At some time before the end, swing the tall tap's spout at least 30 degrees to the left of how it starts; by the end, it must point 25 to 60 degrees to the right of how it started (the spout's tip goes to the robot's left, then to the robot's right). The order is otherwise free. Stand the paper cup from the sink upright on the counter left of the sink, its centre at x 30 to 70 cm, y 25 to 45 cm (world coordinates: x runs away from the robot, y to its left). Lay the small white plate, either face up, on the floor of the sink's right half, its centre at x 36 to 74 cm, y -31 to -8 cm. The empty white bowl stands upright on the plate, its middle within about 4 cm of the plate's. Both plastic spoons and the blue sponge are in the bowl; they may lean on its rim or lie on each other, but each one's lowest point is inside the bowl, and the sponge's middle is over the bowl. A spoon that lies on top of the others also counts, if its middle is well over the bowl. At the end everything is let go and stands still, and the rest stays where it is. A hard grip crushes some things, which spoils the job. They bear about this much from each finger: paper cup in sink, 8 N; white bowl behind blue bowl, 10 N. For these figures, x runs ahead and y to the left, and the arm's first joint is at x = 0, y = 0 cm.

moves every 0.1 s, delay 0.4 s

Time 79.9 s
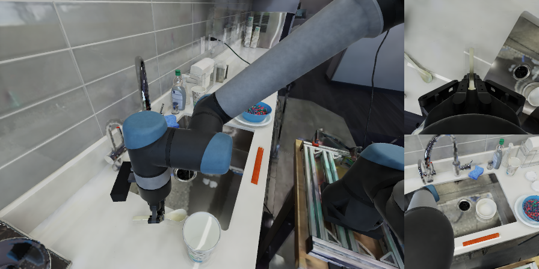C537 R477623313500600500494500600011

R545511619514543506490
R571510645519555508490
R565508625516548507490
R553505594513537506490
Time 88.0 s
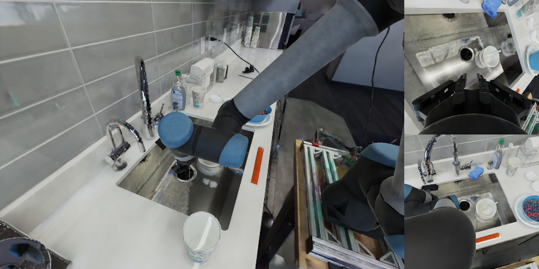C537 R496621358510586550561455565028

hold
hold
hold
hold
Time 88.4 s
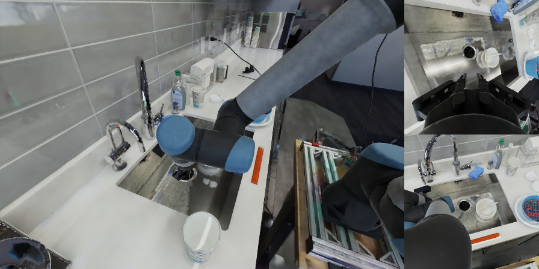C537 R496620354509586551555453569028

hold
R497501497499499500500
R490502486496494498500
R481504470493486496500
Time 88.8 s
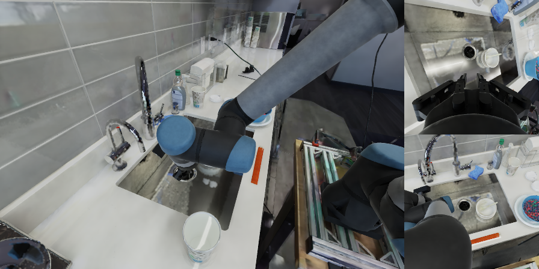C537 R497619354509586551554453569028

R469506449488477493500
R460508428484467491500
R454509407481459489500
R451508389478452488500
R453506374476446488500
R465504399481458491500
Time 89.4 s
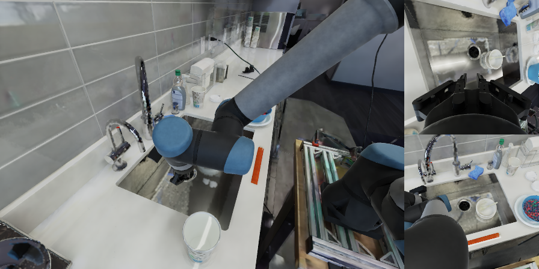C537 R492620346507589546543456579028

R470502392481456491500
R475500388481455492500
R479498379481452492500
R484496377481451493500
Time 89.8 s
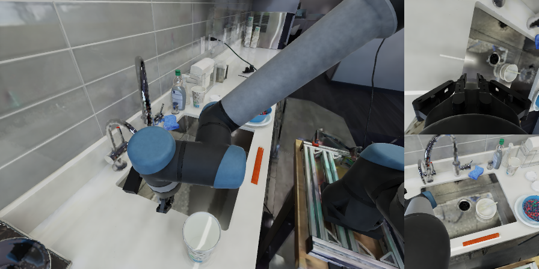C537 R480621320500595530504470595028

R489495384482454494500
R494495400484461495500
R497496425488471497500
R499498450492481498500
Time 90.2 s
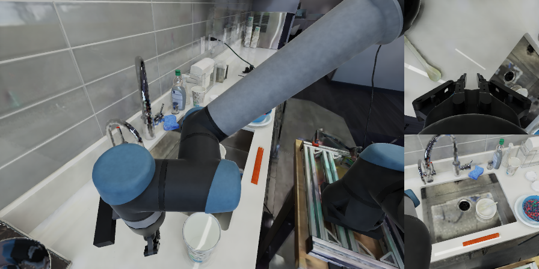C537 R475621293498599515466486593028

R500500471495489499500
R500501485498495499500
R499501493
R499502496
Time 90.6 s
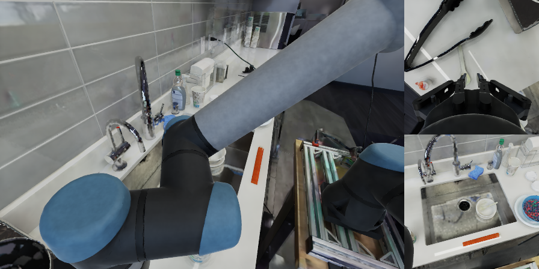C537 R474619271499600502439498579028

R499502498
R499502499
hold
hold
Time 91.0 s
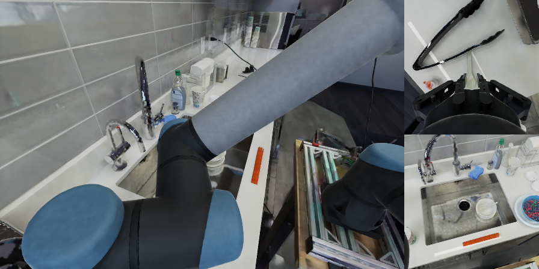C537 R474619267500600500435500576028

hold
hold
hold
R500512499500499500500
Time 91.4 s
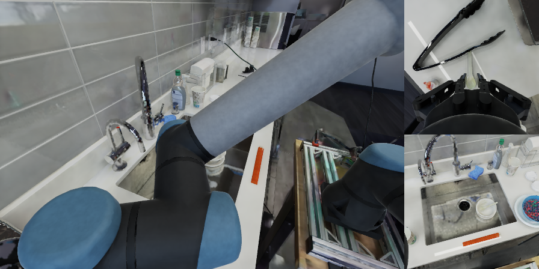C537 R473620267500600500435500576028

R501536498500497500500
R503547497500496500500
R503542497500496500500
R503531498
R503518499
R502510499
R502505499
R502503500
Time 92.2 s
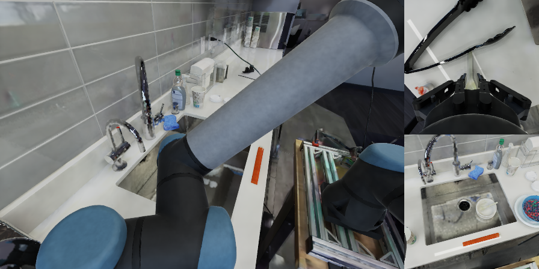C537 R474629266500600500433500575028

R502502500
hold
hold
hold
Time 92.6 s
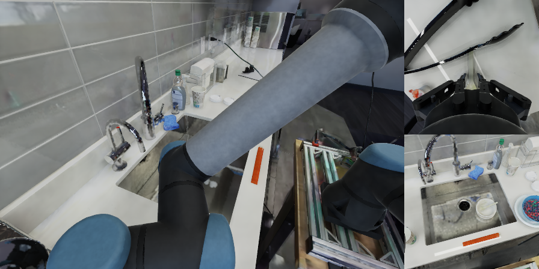C537 R474632266500600500433500574028

hold
hold
R499499500500500500472
R499498500500500500472
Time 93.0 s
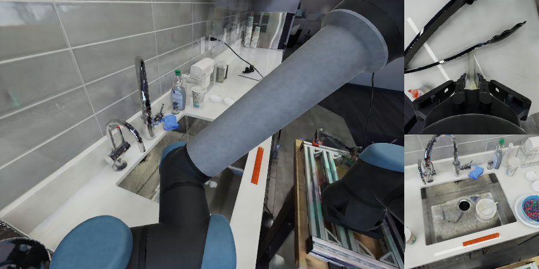C537 R474632266500600500432500574028

R499498500500500500472
hold
R502498503500500500484
R506498506500500501487
R508498508500500501487
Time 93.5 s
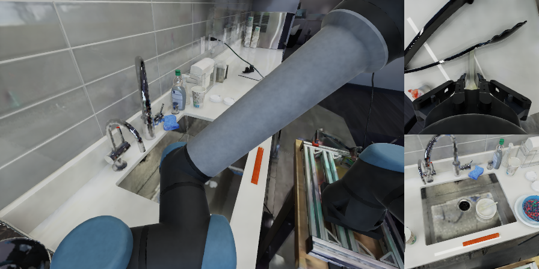C537 R474632266501600500432500574016

R510498510500500501487
R508498509
R506492508
R505487507
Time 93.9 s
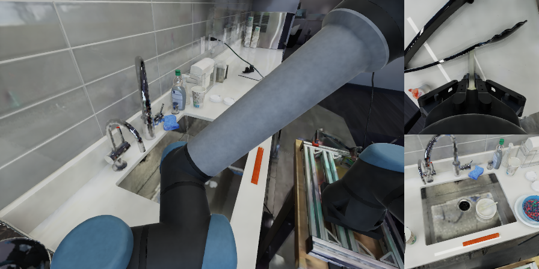C537 R475632267500600500432500574013

R504482506
R505478506
R505477506
R504480505
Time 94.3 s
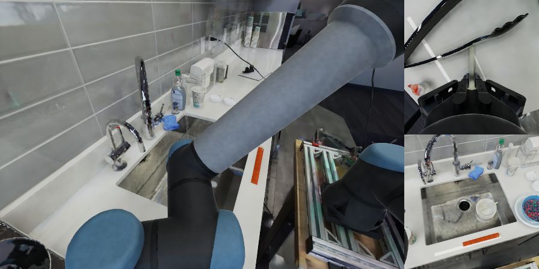C537 R477631268500600500432500573013

R503486505
R502491504
R501495503
R501497503
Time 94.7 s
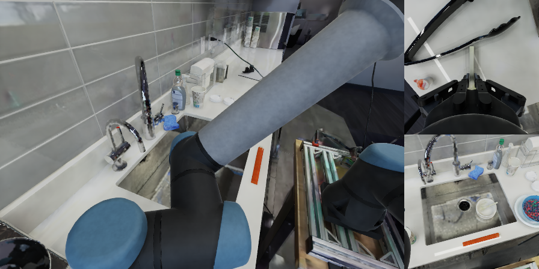C537 R478626269500600500432500573013

R501499502
R500499502
hold
hold
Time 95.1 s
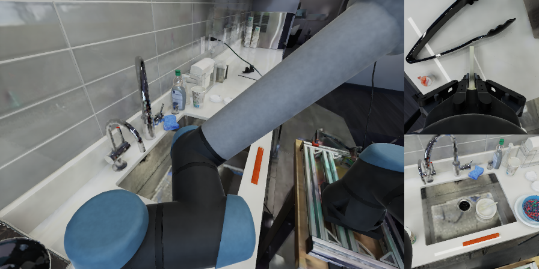C537 R478624269500600500432500573013

hold
hold
hold
R498501504500502500490
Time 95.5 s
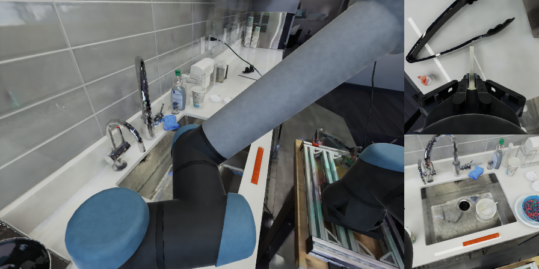C537 R478624270500600500432500574013

R493502518502507503490
R485503540506514507490
R477504567510523512490
R471503595514533517490
R469500622517542522490
R477498601514535518490
R482494618515540522490
R490488633517546525490
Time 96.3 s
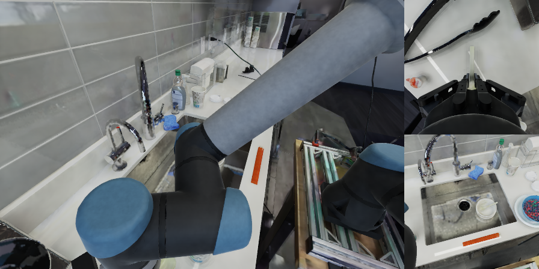C537 R474625281494600506443491582013

R495489609514538521490
R504482626516545525490
R518475638518550529490
R518478611515540524490
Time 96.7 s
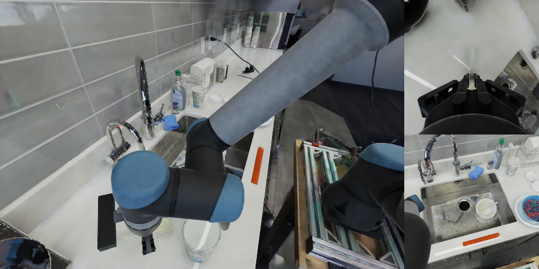C537 R468624309482595524476472593013

R531471622517546528490
R546465625518549531490
R540471599515539525490
R553466602516542528490
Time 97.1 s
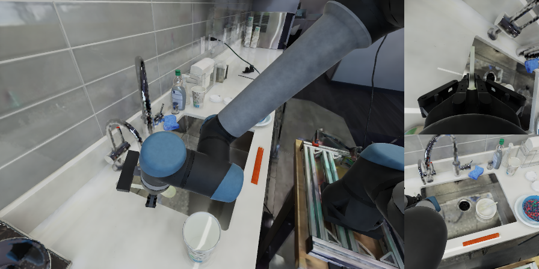C537 R470620340475586545519459589013

R562463597517542529490
R571460594518543531490
R574461585518541530490
R568465569516535526490
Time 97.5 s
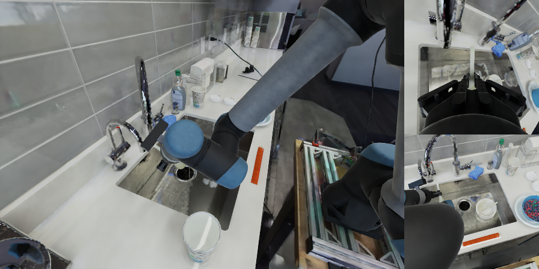C537 R479613367477573565557456569013

R553473550513527520490
R536482531508517513490
R521490517505510508490
R511495508503505504490
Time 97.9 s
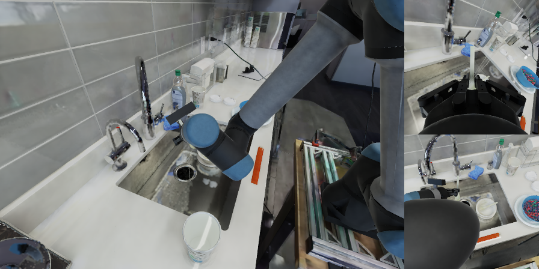C537 R495603389487558581586466538013

R505498504501503502490
R502499502
hold
hold
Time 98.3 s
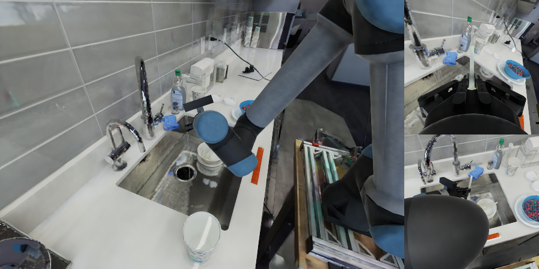C537 R503599397493551586593473524013

hold
hold
hold
R499506504499501501490
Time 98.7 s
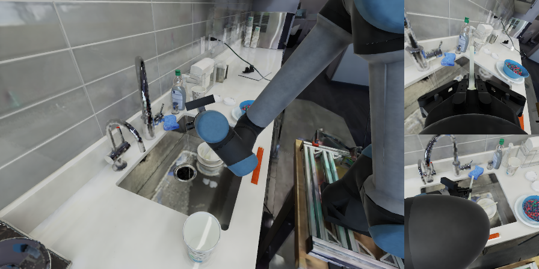C537 R504599397494551586594474522013

R501526517494505503490
R505554534487512507490
R513587552479521511490
R524616565472530515490
R522599554476526512490
R533611555473532514490
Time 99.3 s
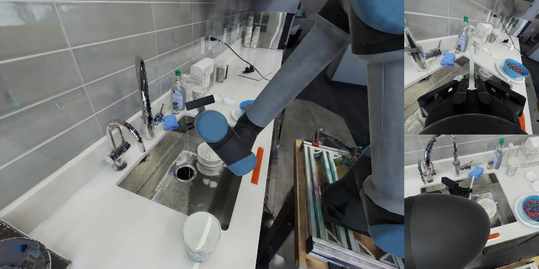C537 R504602400495553585595476520013

R542617551472537515490
R535594538477530512490
R541596534477533512490
R540587526479532511490
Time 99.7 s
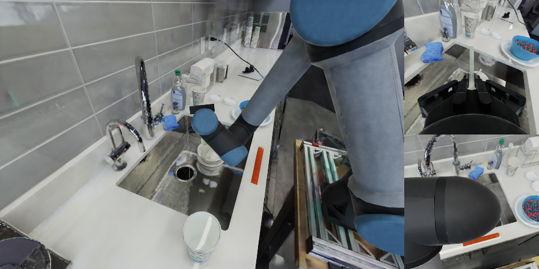C537 R509626414506569572599489502013

R535573520482527509490
R526553512487520506490
R516534506492512504490
R509519502496506502490
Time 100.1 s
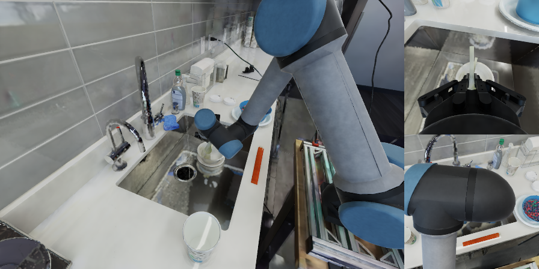C537 R518650424515583554597498476013

R504511500498503501490
R502506499
R501504499
R501503499
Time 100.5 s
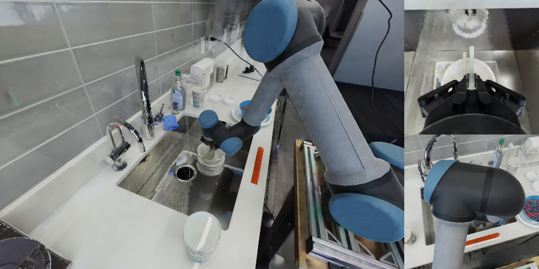C537 R524661427518589543592500461013

R500502499
hold
hold
hold
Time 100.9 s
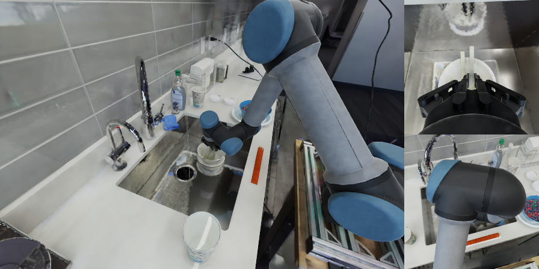C537 R524663427518589542592500460013

hold
R499493499500500500540
R499488498500500500540
R498482497500500500540
R498478496500500500540
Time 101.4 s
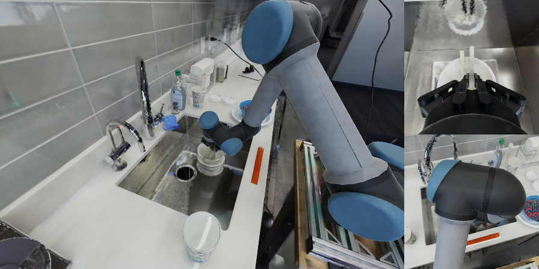C537 R525663427518589542592500460013

R498475496500500500540
R498474495500500500540
R498473495500500500533
R498478496500500500532
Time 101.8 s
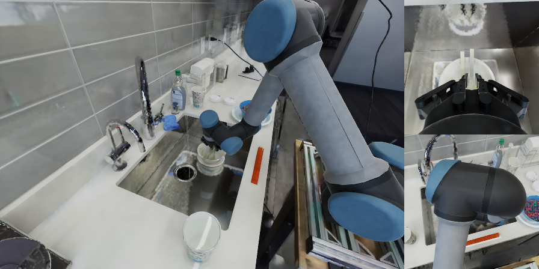C537 R524661427518589541592500460036

R499484497500500500526
R499490498500500500513
R500494498
R500496499
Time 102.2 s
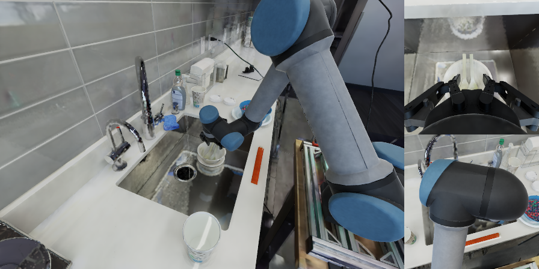C537 R524655426518589541591500460072

R500497499
hold
hold
hold
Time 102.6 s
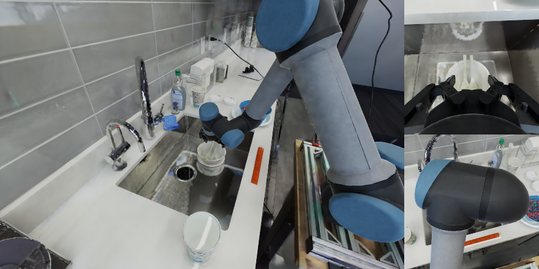C537 R524653425518589541591500460085

hold
hold
hold
R498501501500497500500
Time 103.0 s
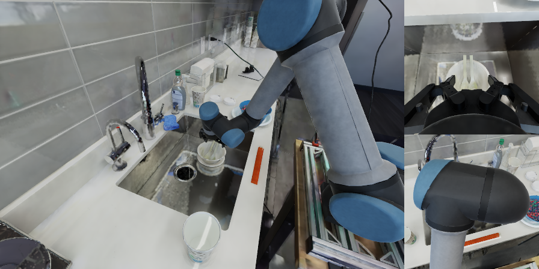C537 R524652425518589541592500460085

R496501502498495499500
R493502503497491498500
R490502504495488497500
R487502506493485496500
R484502507492481496500
R482502508491478495500
R479501510490474495500
R477500511489471495500
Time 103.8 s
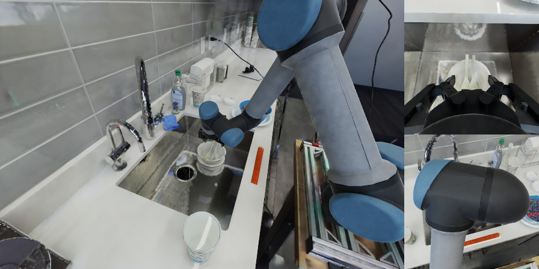C537 R522652426517590540594497467085

R475499511488468495500
R473498512488466495500
R472497512488464496500
R470495513488461496500
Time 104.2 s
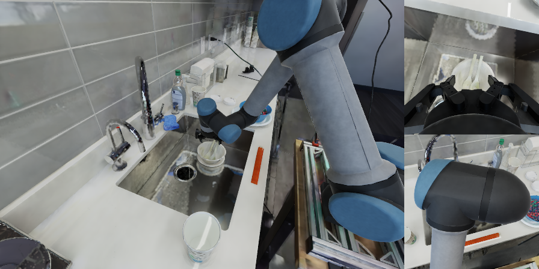C537 R517652428513592536599491486085

R469493513488459497500
R468491514488458497500
R468489514489456498500
R468487514490455499500
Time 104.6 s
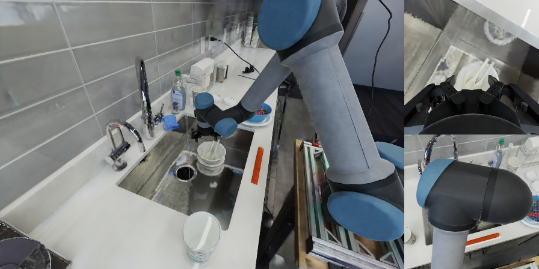C537 R510651430507595530598487516085

R468485514491455501500
R468483514492454502500
R468481514493454503500
R468479514494454504500
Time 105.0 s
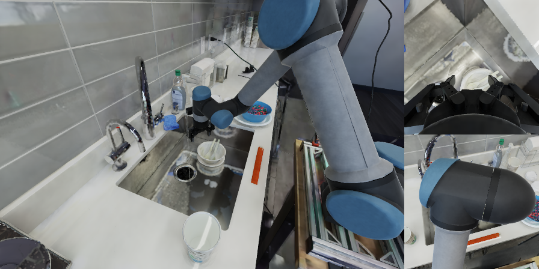C537 R503649433500598522585488551085

R469478513495455505500
R470476513496456505500
R471475512496457506500
R473474512497458507500
